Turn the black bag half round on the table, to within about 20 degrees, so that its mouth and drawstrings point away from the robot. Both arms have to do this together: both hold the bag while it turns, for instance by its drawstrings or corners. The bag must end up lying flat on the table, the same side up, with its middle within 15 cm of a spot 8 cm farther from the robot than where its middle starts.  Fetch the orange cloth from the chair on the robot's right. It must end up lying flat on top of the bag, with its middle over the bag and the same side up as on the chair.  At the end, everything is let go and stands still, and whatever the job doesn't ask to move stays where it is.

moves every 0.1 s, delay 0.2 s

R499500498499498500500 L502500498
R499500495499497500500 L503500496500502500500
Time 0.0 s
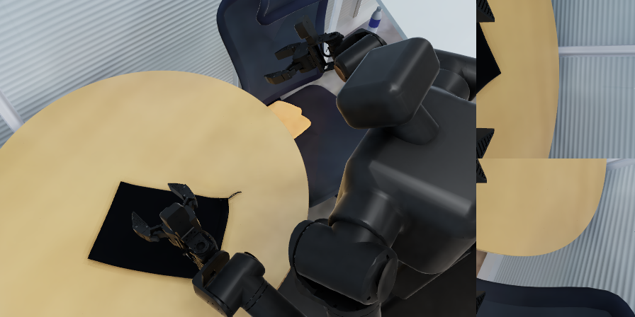C554 R523711494425559529536501593108e618703419 L441714379432528568570498571108e552704281

R498500491498494499500 L506499491499504499500e491491474
R497500486497491498500 L508498486498505499500e489487466
R496500481496488497493 L512497480497506499493
R493499476495485497493 L515497478498508498493
R493499475494484496490 L515497475497508498490
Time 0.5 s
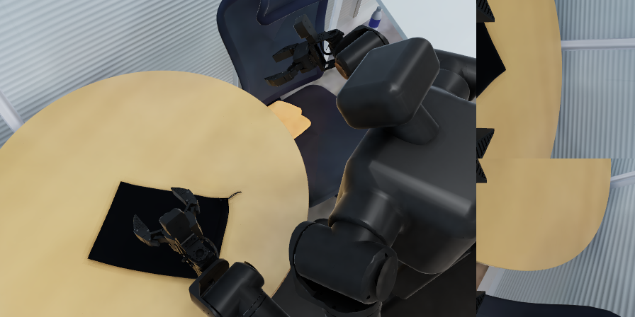C554 R522710489423561518526504597108e621701424 L444714375437529572575497566108e549700272

R494499475494484496493 L515498474497508498492e502479469
R493499474494484496492 L516497474497509498491e502478470
R493500474494484496494 L516498474496509499494
R493499474495484496492 L515497474497508499492
R493499475495484496494 L516497474497508499495
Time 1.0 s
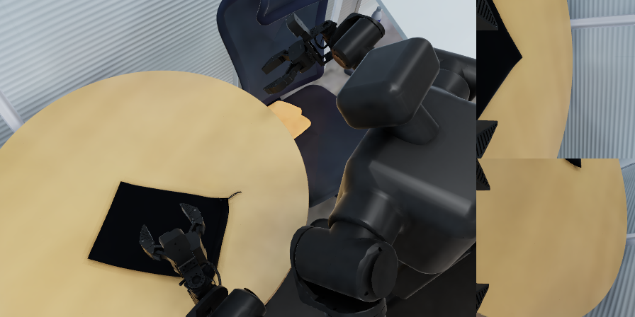C554 R518710475426566488497514599096e623695436 L453712364451535580584496553095e551691259

R493499474495483495492 L515497474497508499493
R493499474495484495494 L516497475497509498495
R492499474495484495492 L516497474496509498492
R492499474495484494494 L515498474496508499494
R493500474496485494492 L514499476495508499492
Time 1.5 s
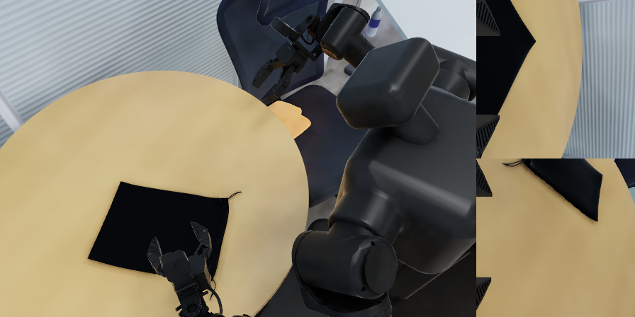C554 R515710461439569461471526592086e620688449 L462710352466540585592495539086e554682249

R492500474498487494495 L514500478494507498494
R492503472500489494493 L512502481491506497492
R492504471502491494495 L511504484489506496495
R492506470505494493492 L509505488486506497493
R491507471508495494494 L508508490484504497495
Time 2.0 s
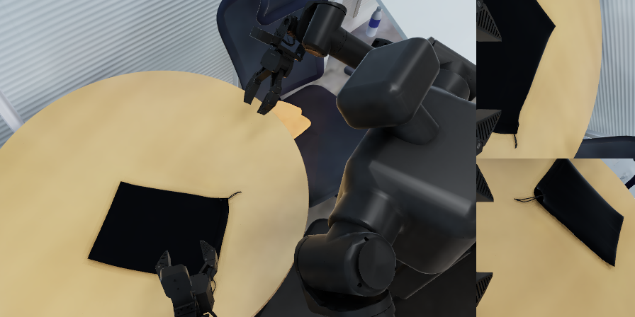C554 R512711447457573446454534582077e612681457 L470711341480551584596494527076e554672242

R490507469509495495492 L509507492483504497493
R490508468509495495495 L508507492483504497495
R491506468509495495493 L507507492483505498492
R495504481506498496495e485457529 L504503496490503499494
R494503484509499495500e477450529 L503503497490503499500
